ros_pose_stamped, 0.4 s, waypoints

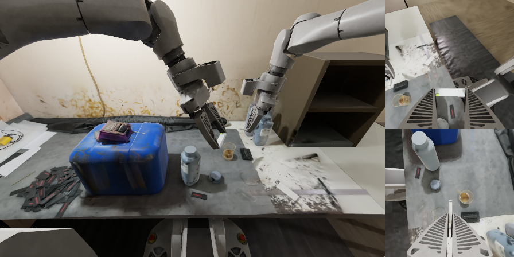R 336 -223 246, 4 18 -98, 99 -12 2, 7. L 150 -55 336, -18 -49 -85, -91 41 -5, 68. Base. Camera -235 24 615, 84 0 -54, 0 -100 0
right_pose: {position: {x: 0.3358, y: -0.2231, z: 0.2457}, orientation: {x: -0.744, y: -0.662, z: -0.075, w: 0.053}}
right_gripper: {position: 0.0073}
left_pose: {position: {x: 0.1496, y: -0.0550, z: 0.3356}, orientation: {x: 0.519, y: -0.811, z: 0.166, w: 0.214}}
left_gripper: {position: 0.0678}
base: {forward: 0.0000, left: 0.0000, turn_left: 0.000}

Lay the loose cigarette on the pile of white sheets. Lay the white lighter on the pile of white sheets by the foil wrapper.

right_pose: {position: {x: 0.3373, y: -0.1672, z: 0.3162}, orientation: {x: -0.750, y: -0.634, z: -0.153, w: 0.106}}
right_gripper: {position: 0.0082}
left_pose: {position: {x: 0.1494, y: -0.0549, z: 0.3357}, orientation: {x: 0.519, y: -0.811, z: 0.165, w: 0.214}}
left_gripper: {position: 0.0649}
